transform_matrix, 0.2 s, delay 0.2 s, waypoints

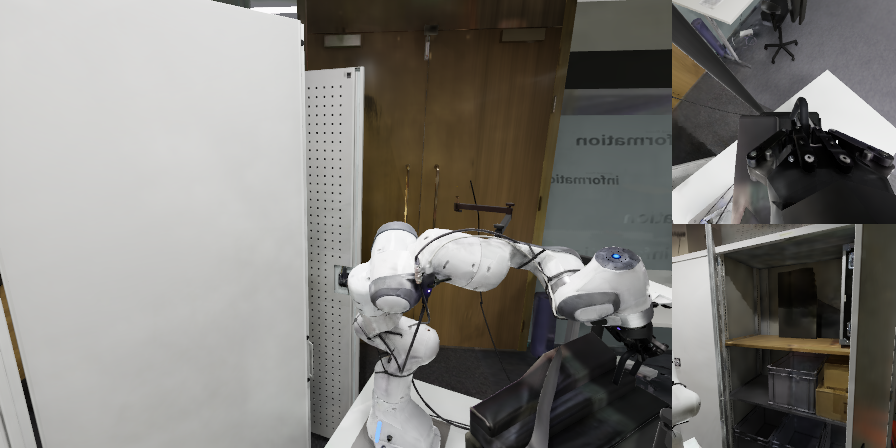R -572 -124 403, -32 -48 -81, -78 62 -6, 13. Camera -284 891 915, 46 -86 -24, -88 -47 0
matrix: -0.537 -0.779 -0.325 -0.572 -0.614 0.624 -0.483 -0.124 0.578 -0.060 -0.814 0.403; gripper: 0.013

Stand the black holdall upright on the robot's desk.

matrix: -0.524 -0.798 -0.299 -0.575 -0.633 0.599 -0.491 -0.133 0.571 -0.068 -0.818 0.356; gripper: 0.000
